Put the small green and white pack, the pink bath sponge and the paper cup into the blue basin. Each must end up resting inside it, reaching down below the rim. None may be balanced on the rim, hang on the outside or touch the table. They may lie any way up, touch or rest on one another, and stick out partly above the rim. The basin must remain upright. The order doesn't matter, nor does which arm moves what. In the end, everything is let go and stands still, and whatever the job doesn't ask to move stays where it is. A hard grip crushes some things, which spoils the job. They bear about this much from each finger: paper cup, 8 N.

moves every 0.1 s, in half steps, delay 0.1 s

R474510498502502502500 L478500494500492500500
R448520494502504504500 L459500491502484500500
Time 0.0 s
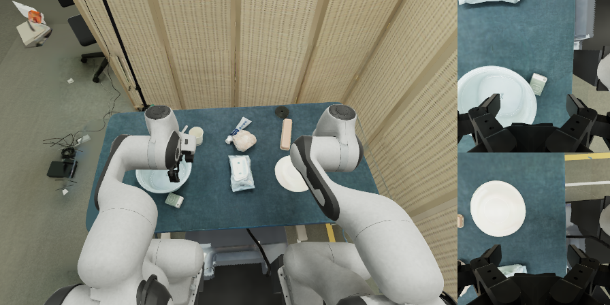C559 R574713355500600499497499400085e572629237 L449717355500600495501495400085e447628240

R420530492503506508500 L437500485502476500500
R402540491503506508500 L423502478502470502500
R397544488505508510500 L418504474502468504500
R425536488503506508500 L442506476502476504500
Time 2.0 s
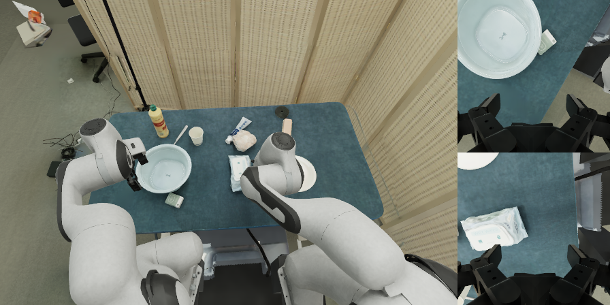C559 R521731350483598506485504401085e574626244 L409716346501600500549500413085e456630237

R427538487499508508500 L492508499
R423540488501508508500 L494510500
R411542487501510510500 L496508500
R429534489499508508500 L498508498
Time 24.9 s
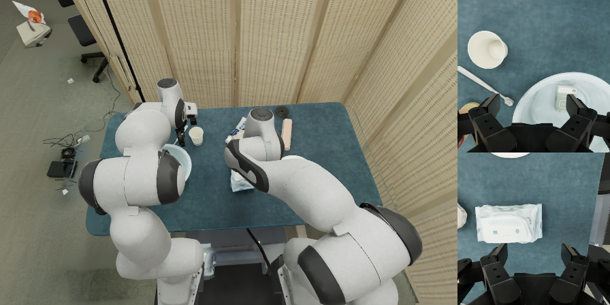C559 R519732368493600498507498400070e557622265 L444741411501600497519497402085e446626305

R567462467 L530528582506508502500
R571460467 L530534584504508502500
R573460465504500498500 L530540586504510504500
R583458464 L531544593504512504500
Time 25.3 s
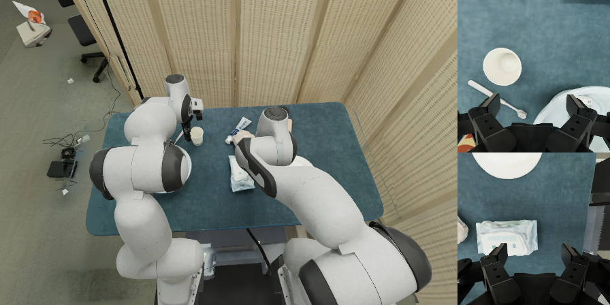C559 R531728366495600498507498400070e557623257 L450745421502600498515498401085e446630314

R567462467 L524538578504510504500
R573462467504500496500 L517554567504510504500
R579462466504500494500 L512568557504512506500
R589460464504500494500 L508580553506512506500
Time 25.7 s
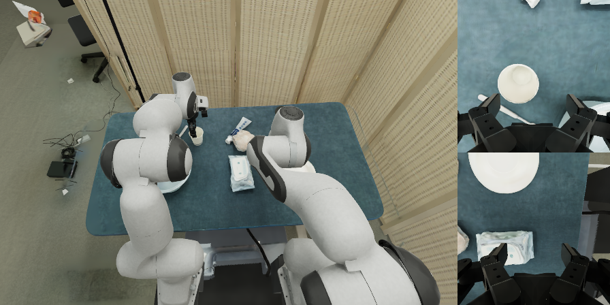C559 R541724363495600498507499400070e558625251 L455751429503600497511497401085e447636323

R572464469 L507568547506510506500
R576464470 L503544538506508506500
R581464468502500496500 L500520530508506507500
R589462466 L496502528508506507500
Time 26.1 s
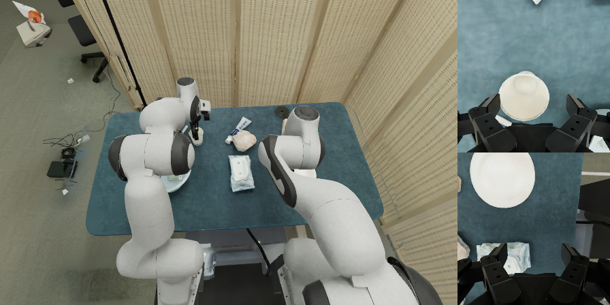C559 R552720360497600499507499400070e558626245 L456761432503600496509496400085e447641330

R574466471502500496500 L494496524508506507500
R566468473 L495496520508506507500
R556472474 L495500516508504507500
R550476474 L497502514506504504500
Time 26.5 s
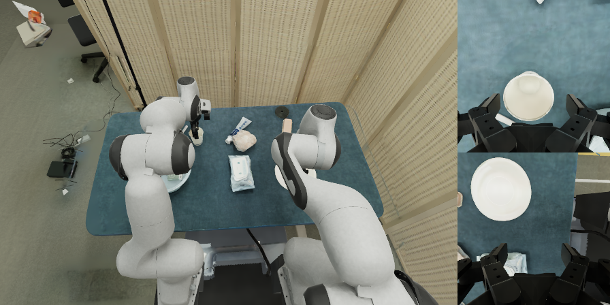C559 R563717358498600499507499400070e558628242 L456761434502600497507497400085e448642331

R544478475502500496500 L497504508
R538480477 L496504504
R532482478 L496502502
R528482480
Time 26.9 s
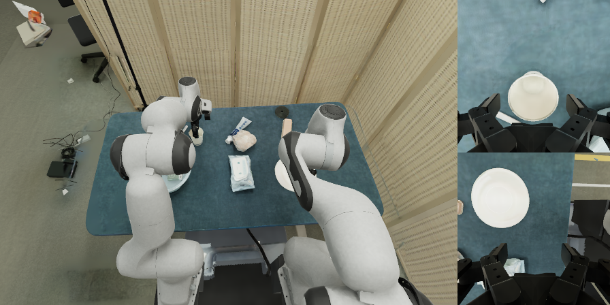C559 R568715357499600499507499400070e558628240 L456761435500600499506499400085e448642331

R526482480
R526484480
R526484480
R521484482
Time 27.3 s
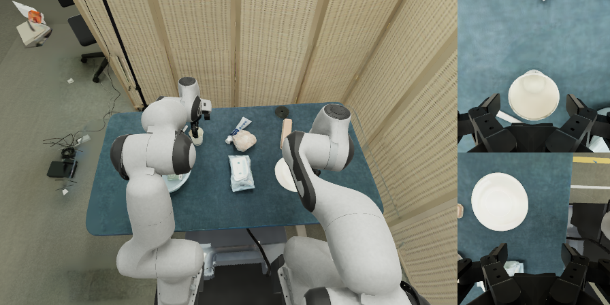C559 R572714356500600499507499400070e558629239 L455761435500600499506499400085e448642331

R515486483
R509488485
R507490484
R507490484
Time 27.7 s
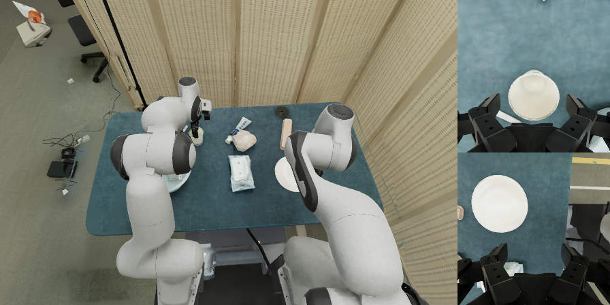C559 R573713356500600499507499400070e558629239 L456761435500600499506499400085e448642331

R505490486
R501494490
R496498494
R494500498
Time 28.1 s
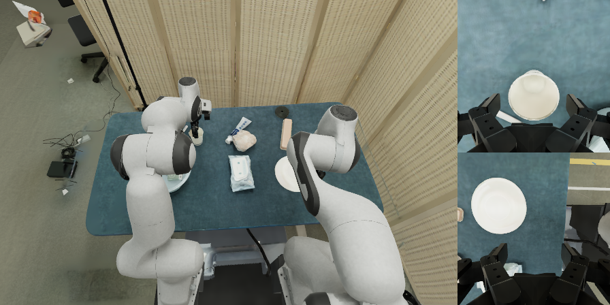C559 R575712354500600500506500400070e558630237 L456761435500600499506499400085e448642331

R496502502
R498502502
hold
R500502504
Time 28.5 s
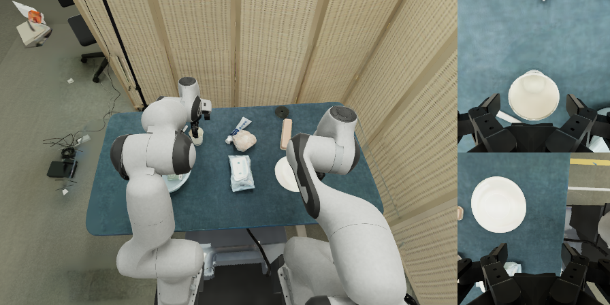C559 R574712353500600500507500400070e558630236 L456761435500600499506499400085e448642331

R500500504
R500500504
R500500504
R500500504
R500500504
R500500504
R500500504
R500500504
R500498504
R500498504
R500498504
R500498504
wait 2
L496508498
